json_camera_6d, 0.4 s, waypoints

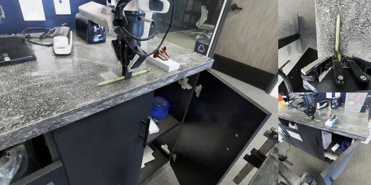R -36 -55 463, -9 82 56, -63 -48 61, 6. Camera 612, 9 -82 -56
{"arm": {"position": [-0.036, -0.055, 0.463], "rotation": [-0.775, 0.294, -0.560, -0.625, -0.485, 0.612], "gripper": 0.006}}

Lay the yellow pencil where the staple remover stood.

{"arm": {"position": [-0.034, -0.055, 0.463], "rotation": [-0.774, 0.300, -0.558, -0.628, -0.480, 0.612], "gripper": 0.000}}
